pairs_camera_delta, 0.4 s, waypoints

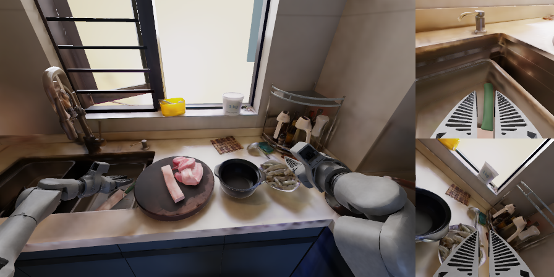R 301 65 603, 4 -14 99, 73 -67 -12, 20. L -415 210 869, 32 10 94, 92 22 -33, 38. Base. Camera 580, 1 -84 -54

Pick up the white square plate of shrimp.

R: position x=+0 y=+0 z=+0 rotation rx=+0.0 ry=+0.1 rz=+0.0 grip=-1 | L: position x=-1 y=-43 z=-29 rotation rx=-0.3 ry=-0.1 rz=+0.2 grip=-17 | base forward=+0 left=+0 turn_left=+0.0
